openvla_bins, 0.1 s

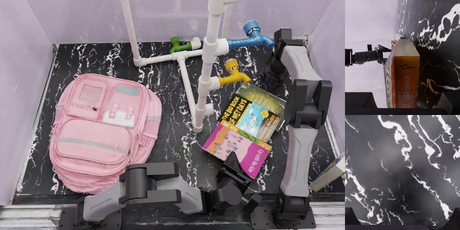R 388 -124 1138, 18 22 96, 81 52 -27, 49. L 199 142 962, 56 -60 57, -10 63 77, 30. Camera 953, -3 -51 -86

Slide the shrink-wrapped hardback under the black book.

128 129 128 127 128 128 169 128 128 128 128 128 128 0
